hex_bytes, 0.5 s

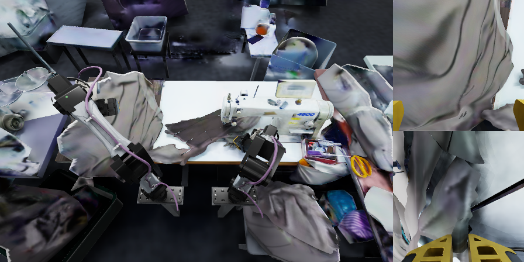R 190 904 436, -50 71 49, 49 70 -52, 9. L -384 623 449, -9 84 53, 98 -1 18, 93. Camera 934, -1 87 49, 100 2 0

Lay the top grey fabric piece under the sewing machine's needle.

800800800800800800ADB800800800800800800000
